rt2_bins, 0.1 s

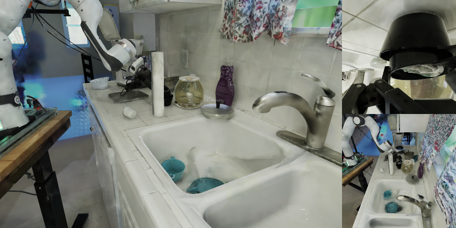R 668 215 69, 77 -35 -53, 37 93 -7, 76. Camera 675 -878 367, 2 93 -36, 100 -2 0

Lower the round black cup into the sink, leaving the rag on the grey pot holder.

0 128 128 128 127 128 128 150
